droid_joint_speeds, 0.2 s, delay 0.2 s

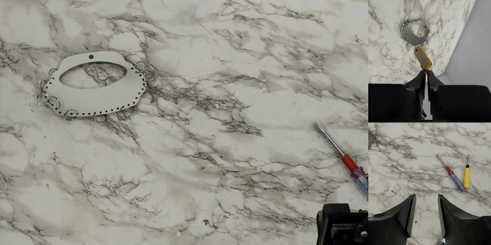R joints 36 64 53 -19 14 4, 303 -128 221, 82 31 -48, 38 -92 4, 36. L joints 37 99 107 -78 27 -57, 336 439 266, 51 -16 -85, 86 4 51, 2. Camera 134 -4 755, 36 14 -92, 37 -93 0

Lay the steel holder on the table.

[-0.30, -0.19, -0.03, -0.17, -0.10, 0.00, 0.55, 0.00, 0.00, 0.00, 0.00, 0.00, 0.00, 1.00]
